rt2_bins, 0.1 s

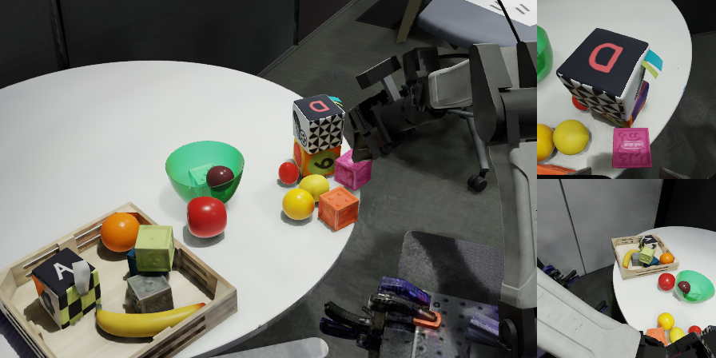R 289 -464 99, 69 -33 -64, -44 -90 -1, 74. Camera 165 562 822, 24 -75 -62, -95 -30 0

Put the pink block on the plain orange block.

0 129 127 127 128 128 128 0
